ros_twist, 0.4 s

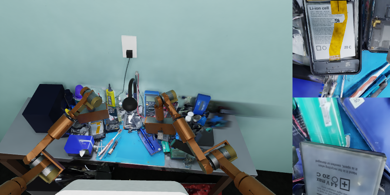R 527 -124 40, -12 -14 -98, 15 98 -15, 84. L 585 244 90, 9 2 -100, 26 -97 0, 84. Camera -15 -23 960, 68 -1 -73, 1 -100 2

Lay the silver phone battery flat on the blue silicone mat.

right_twist: {linear: {x: 0.000, y: 0.000, z: 0.000}, angular: {x: 0.00, y: 0.00, z: 0.00}}
right_gripper: {position: 0.078}
left_twist: {linear: {x: 0.000, y: 0.000, z: 0.000}, angular: {x: 0.00, y: 0.00, z: 0.00}}
left_gripper: {position: 0.084}
